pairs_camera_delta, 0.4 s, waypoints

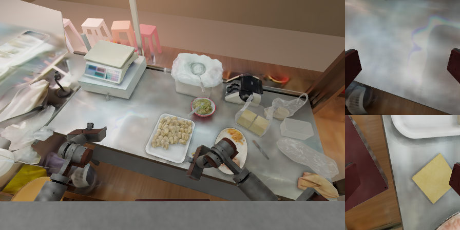R 102 261 877, -15 32 93, 42 -83 36, 84. L -427 78 932, -3 -20 98, 100 -2 2, 84. Base. Camera 960, 0 -59 -81

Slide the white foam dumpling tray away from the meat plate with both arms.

L: position x=+0 y=+0 z=+0 | base forward=+4 left=+12 turn_left=+2.3
